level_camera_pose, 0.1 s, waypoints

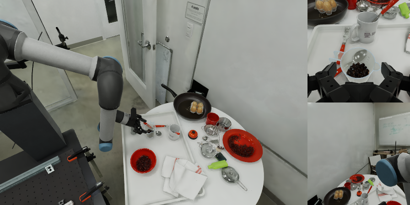R -55 907 658, 78 62 9, 11 0 -99, 84. Camera 1019, 0 71 70, 100 0 0
R486727415578562509511500401084

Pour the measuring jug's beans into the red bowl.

R485727414578562509512499401085
